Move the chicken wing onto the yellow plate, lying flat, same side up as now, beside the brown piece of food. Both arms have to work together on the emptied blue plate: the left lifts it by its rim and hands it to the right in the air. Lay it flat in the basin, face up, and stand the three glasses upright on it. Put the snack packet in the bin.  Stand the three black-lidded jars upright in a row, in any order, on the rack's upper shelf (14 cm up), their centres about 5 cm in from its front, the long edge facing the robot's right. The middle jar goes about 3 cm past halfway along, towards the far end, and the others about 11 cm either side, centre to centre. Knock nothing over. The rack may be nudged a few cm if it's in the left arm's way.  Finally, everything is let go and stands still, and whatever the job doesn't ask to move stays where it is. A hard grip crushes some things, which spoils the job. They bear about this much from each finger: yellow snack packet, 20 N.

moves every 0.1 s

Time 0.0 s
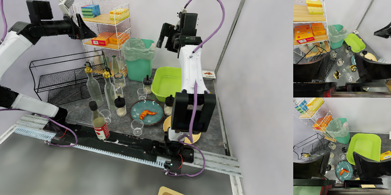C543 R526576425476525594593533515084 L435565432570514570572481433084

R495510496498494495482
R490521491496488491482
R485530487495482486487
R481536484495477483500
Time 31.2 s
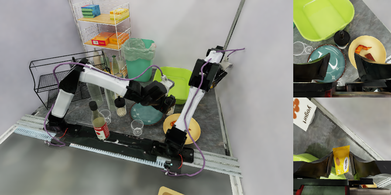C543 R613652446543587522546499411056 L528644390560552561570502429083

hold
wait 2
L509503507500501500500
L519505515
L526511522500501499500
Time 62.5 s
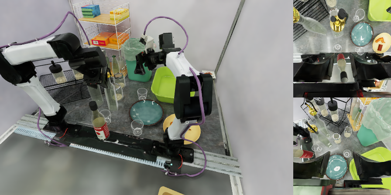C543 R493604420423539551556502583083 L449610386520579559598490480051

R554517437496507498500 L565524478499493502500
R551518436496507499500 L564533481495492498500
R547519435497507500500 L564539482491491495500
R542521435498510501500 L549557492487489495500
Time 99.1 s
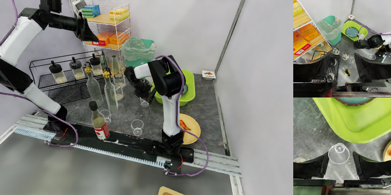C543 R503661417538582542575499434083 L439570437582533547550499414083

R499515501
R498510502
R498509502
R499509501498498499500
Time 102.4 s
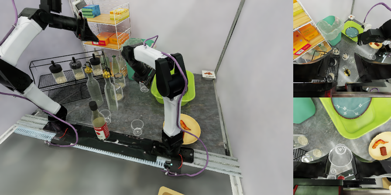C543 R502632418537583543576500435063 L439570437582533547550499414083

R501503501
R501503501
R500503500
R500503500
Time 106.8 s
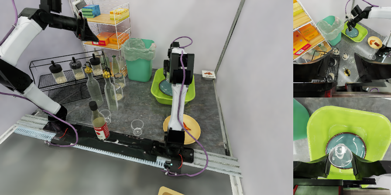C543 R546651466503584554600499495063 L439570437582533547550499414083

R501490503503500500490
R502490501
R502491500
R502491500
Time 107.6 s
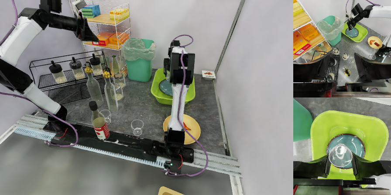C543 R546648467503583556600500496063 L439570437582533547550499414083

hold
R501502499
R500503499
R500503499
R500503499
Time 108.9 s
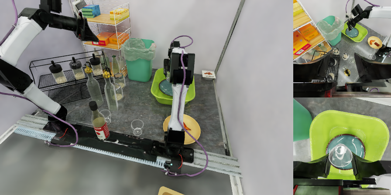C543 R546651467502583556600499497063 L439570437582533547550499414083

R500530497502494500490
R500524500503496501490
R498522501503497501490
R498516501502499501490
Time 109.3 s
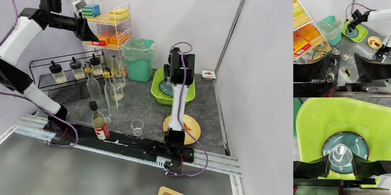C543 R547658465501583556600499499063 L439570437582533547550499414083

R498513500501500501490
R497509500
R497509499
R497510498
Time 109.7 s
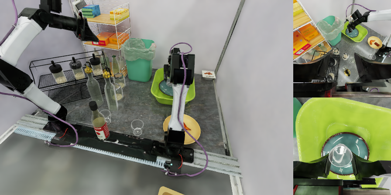C543 R547659466501582557600499499063 L439570437582533547550499414083

R497510497
R497510497
R497509497
R498505499
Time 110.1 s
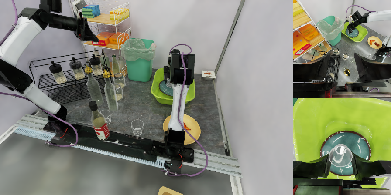C543 R547661465501583556600499499063 L439570437582533547550499414083

R498502501
R498500502
R498501500
R498502500
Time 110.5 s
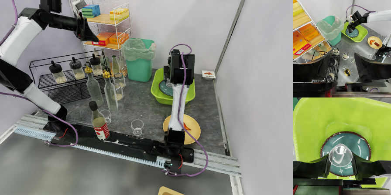C543 R546661465501582557600499500063 L439570437582533547550499414083

R498502499
R499502499
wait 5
R500503499
R500505499
R500505500499500500522
R500503501500500500522
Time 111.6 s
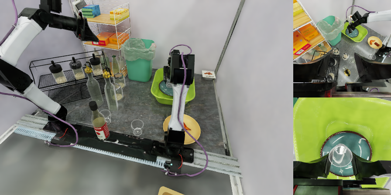C543 R546661465500582557600500499073 L439570437582533547550499414083

R500503501500500500520
R500504500
R500504498
R500505498
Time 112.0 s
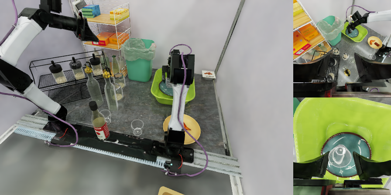C543 R546661466500582558600500499083 L439570437582533547550499414083

R499505497
R499495488496500500500
R499485479494499500500
R498471470494499500500
R499456465495498500500
R498446463498495500500
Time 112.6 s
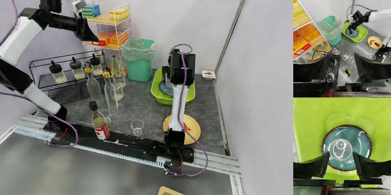C543 R545657460500585552600501500083 L439570437582533547550499414083

R497445463500492500500
R490455455500487499500
R484466448499483499500
R474475437498481498500
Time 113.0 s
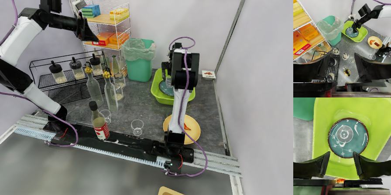C543 R543645448494584553600501509083 L439570437582533547550499414083

R465477432499480498500
R459481427499479498500
R456484425499479499500
R459490424499479499500
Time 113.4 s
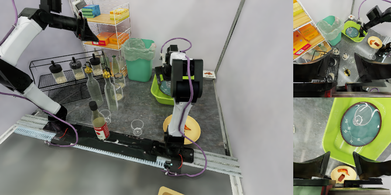C543 R531640426485585551596500527083 L439570437582533547550499414083

R463495423498480499500
R465499422497480499500
R465501423497480499500
R467505423496481499500
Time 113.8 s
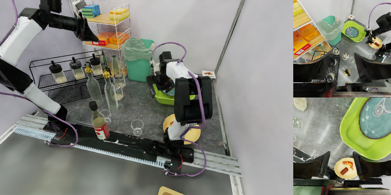C543 R519639404476584548590500544083 L439570437582533547550499414083

R469509422495482499500
R475512423495485498500
R480515424496488497500
R485516428497489497500
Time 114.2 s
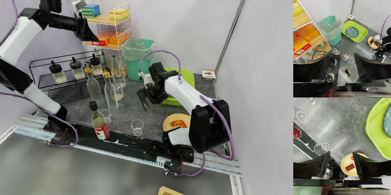C543 R508641381466584542578501563083 L439570437582533547550499414083

R488516432498490497500
R491515444499490498500
R492513453500490498500
R492513468501490499500
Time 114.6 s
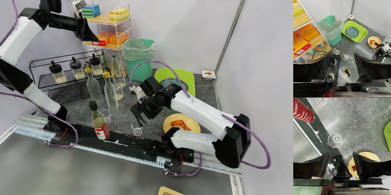C543 R501644363457583536566502575083 L439570437582533547550499414083

R490511478503490500500
R492510491503493500500
R492508502503495500500
R495504507503499500500
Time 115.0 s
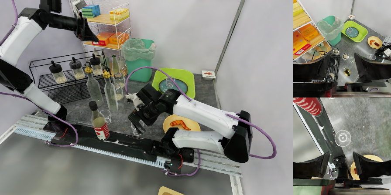C543 R498647357452582531556502583083 L439570437582533547550499414083

R497502507
R500501506
R501501505
R502501504
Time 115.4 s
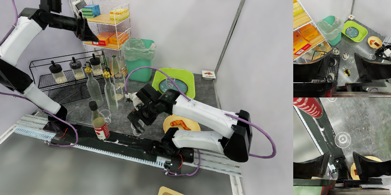C543 R497647358451581531556502583083 L439570437582533547550499414083

R502501504
R502501504
R502501503
R502501503
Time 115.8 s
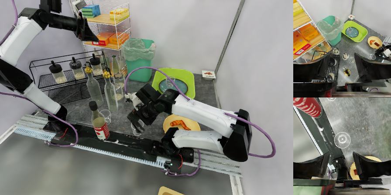C543 R497648358452582532556501583083 L439570437582533547550499414083

R501500502
hold
hold
hold
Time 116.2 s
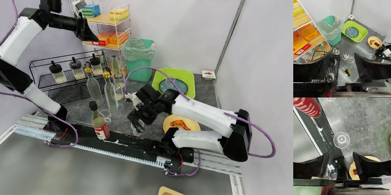C543 R497648358452582532556500583083 L439570437582533547550499414083

hold
R493508507501501502500
R485515515502502504500
R482524518502502504500
R479526518502501503500
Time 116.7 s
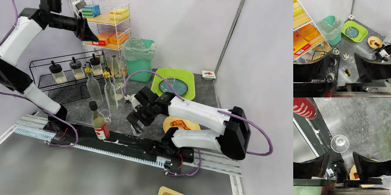C543 R496653361454582533558500581083 L439570437582533547550499414083

R479521514502500504500
R480518512502499504500
R486514508501500503500
R491513505500500501500
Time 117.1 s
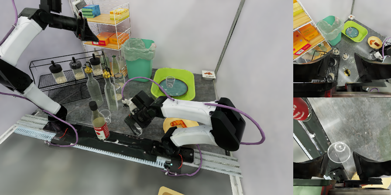C543 R492662364455583533559500581083 L439570437582533547550499414083

R494507503
R495502502
R496498501
R496497500
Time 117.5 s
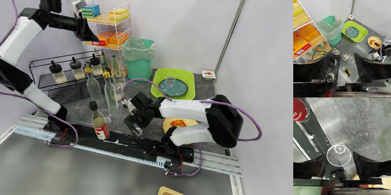C543 R491664365455583533559500581083 L439570437582533547550499414083

R498498500
R498498499
R498498499500500501460
R498499499500500501460
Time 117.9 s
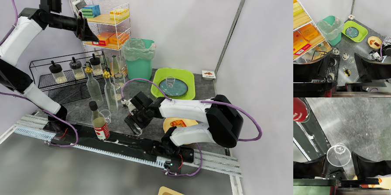C543 R491664365455583533559500581068 L439570437582533547550499414083

R499499499500500500468
R499499499499499500478
R499499499499500500478
R499499499499500501478
R500487497499499500490
R503476495498499499490
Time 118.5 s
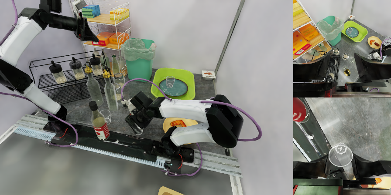C543 R492664365456584533559499581063 L439570437582533547550499414083

R503466495
R501457498
R498456499
R500460499500499501490
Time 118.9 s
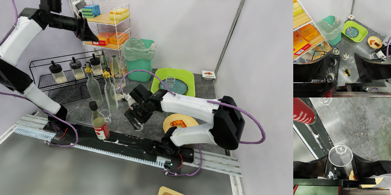C543 R492653365456583533559499581063 L439570437582533547550499414083

R498469499500499501490
R496475501501499502490
R496483500
R497488501
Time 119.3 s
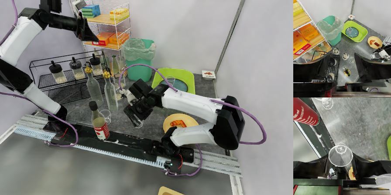C543 R492648365455583533559499581063 L439570437582533547550499414083

R497490501
R496490501
R496490502
R496490502
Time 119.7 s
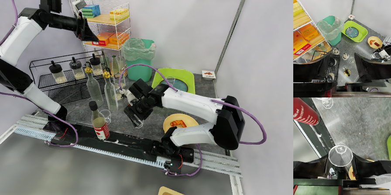C543 R492647365456583533559499581063 L439570437582533547550499414083

R496491502
R496494501
R498497500
hold
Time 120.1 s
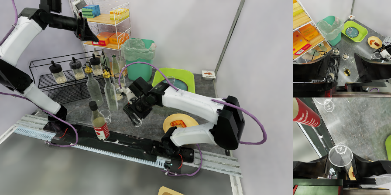C543 R491645365454582533558500581063 L439570437582533547550499414083

hold
hold
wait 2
R504495505500497499490
R508491509499493498490
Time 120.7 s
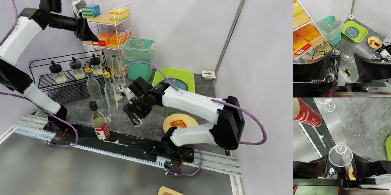C543 R491644365453582532557500582063 L439570437582533547550499414083

R515487521499494498490
R521487529499495499490
R529488538499496498490
R533486544499496499490
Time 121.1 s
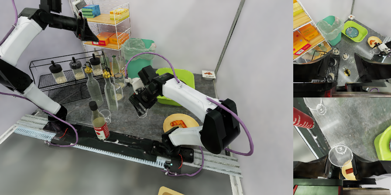C543 R499639377455583534560499580063 L439570437582533547550499414083

R537483549500497500490
R538482552500497501490
R540484552500497501490
R541485550499497502490
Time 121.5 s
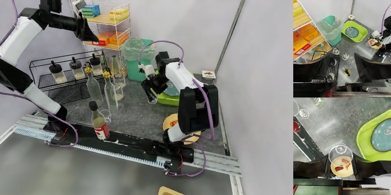C543 R513633397459583537564498576063 L439570437582533547550499414083

R542488550499498502490
R544491548499498502490
R545496546499499502490
R547499545499499503490
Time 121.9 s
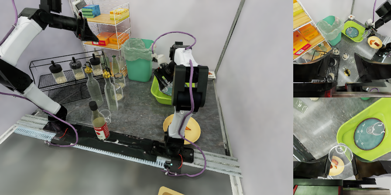C543 R529629416461583539567497574063 L439570437582533547550499414083

R548504545499500503490
R548508544498500503490
R544513545497500504490
R541516545497500505490
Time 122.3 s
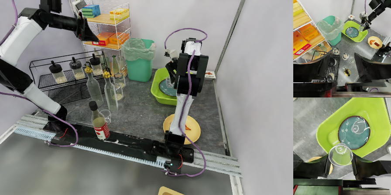C543 R545631431463583541570496572063 L439570437582533547550499414083

R535519546497500505490
R531521545497500505490
R524524540498499505490
R520526537499499505490
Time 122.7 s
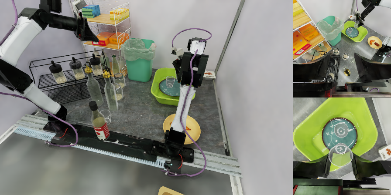C543 R558638452464583542571495571063 L439570437582533547550499414083

R514532527501499505490
R511536524502500504490
R505543510501500505490
R500550502500500505490
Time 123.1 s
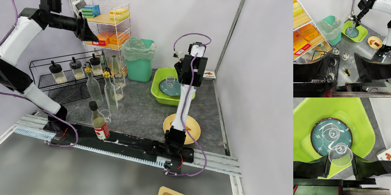C543 R562646459464582543571494570063 L439570437582533547550499414083

R497551493498499505490
R496546491497500505490
R497526495499500504490
R497515495499501504490
